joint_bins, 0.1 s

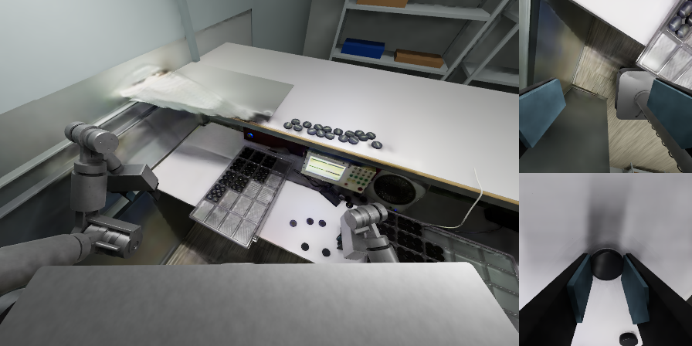R joints 105 -104 75 92 -10 -111 -64, 287 -337 16, -1 -1 -100, -98 20 0, 28. L joints -121 -89 106 -109 -15 139 -25, 402 408 203, -1 -1 -100, 1 -100 1, 82. Torso joints 89. Base. Camera 74 -1 753, 62 -1 -79, -1 -100 0

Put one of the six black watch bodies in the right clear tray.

128 128 128 131 128 124 128 72 128 128 128 128 128 128 128 255 128 128 128 128
